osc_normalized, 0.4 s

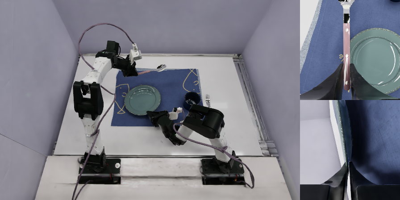R 288 59 40, 87 39 -29, -23 -19 -95, 4. L 472 135 168, 21 -80 -57, -96 -26 1, 12. Camera -178 53 960, 51 0 -86, 0 -100 0

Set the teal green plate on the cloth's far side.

[0.001, -0.002, 0.001, 0.003, -0.007, -0.004, 1.00, 0.001, 0.001, -0.002, 0.000, 0.000, 0.000, 1.00]
